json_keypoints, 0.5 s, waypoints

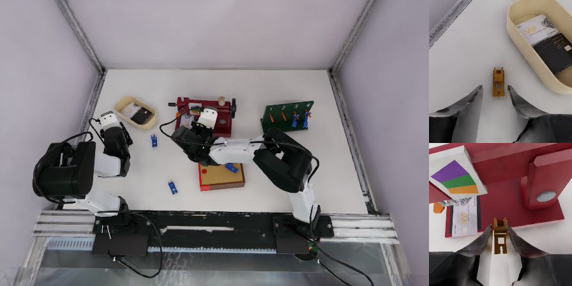R 341 40 103, 94 -10 -34, -16 -97 -16, 14. L 334 386 54, 82 44 -35, 47 -88 -1, 31. Camera -147 -22 874, 48 2 -88, 2 -100 -1
{"right": {"points": [229.0, 51.6, 143.4, 343.9, 56.2, 105.3, 338.4, 23.0, 99.9]}, "left": {"points": [235.0, 333.0, 96.0, 345.8, 363.5, 53.2, 322.0, 408.4, 53.8]}}

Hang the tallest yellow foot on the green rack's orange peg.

{"right": {"points": [187.5, -112.2, 174.1, 298.1, -153.9, 151.5, 289.0, -166.9, 139.3]}, "left": {"points": [235.0, 333.0, 96.2, 345.9, 363.3, 53.2, 321.8, 408.6, 53.8]}}
